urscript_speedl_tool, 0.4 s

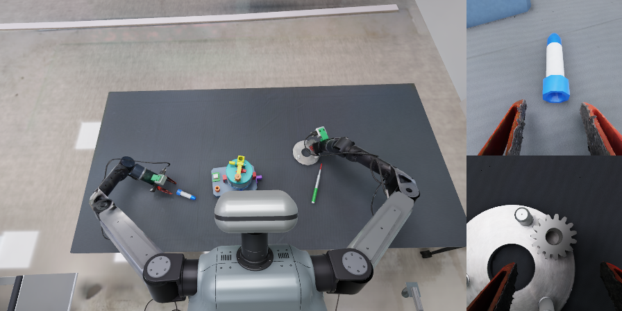R 394 1133 550, -13 87 47, 96 -1 29, 59. L -314 1152 340, 78 55 -30, -36 1 -93, 42. Camera 1189, -2 92 40, 100 2 0

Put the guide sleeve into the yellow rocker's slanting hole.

speedl(in_tool([0.006, -0.005, 0.013, 0.09, 0.01, -0.12]), a=5) # right
rq_move(89) # right
speedl(in_tool([0.000, 0.000, 0.000, 0.00, 0.00, 0.00]), a=5) # left
rq_move(137) # left
